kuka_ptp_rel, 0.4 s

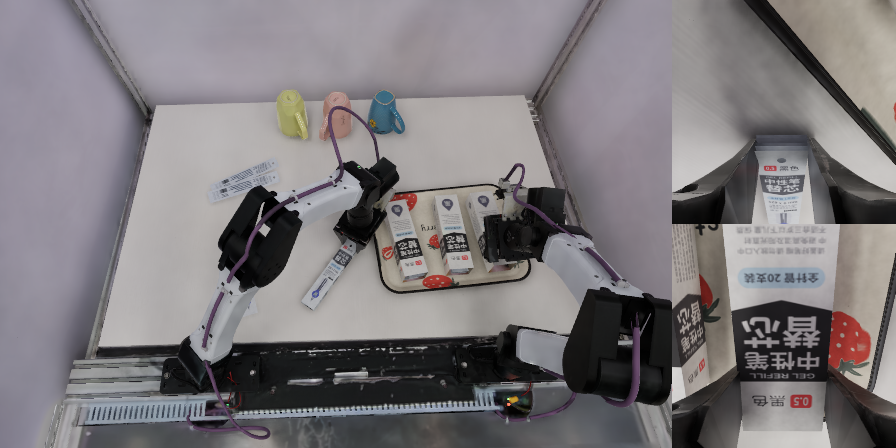R joints -12 72 33 -24 -8 -14, 244 -336 45, 46 5 -89, 9 -100 -1, 54. L joints -46 131 101 -55 -1 -11, 290 -3 15, 6 -6 -100, -58 -82 1, 34. Camera -115 39 907, 46 0 -89, -3 -100 -1

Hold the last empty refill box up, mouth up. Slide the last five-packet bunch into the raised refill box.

R: PTP_REL {A1 3.68, A2 7.44, A3 21.74, A4 -24.86, A5 -1.08, A6 12.74}
R: GRIP(43.9)
L: PTP_REL {A1 -1.25, A2 -18.83, A3 -18.51, A4 15.45, A5 -3.42, A6 -0.15}
L: GRIP(23.6)
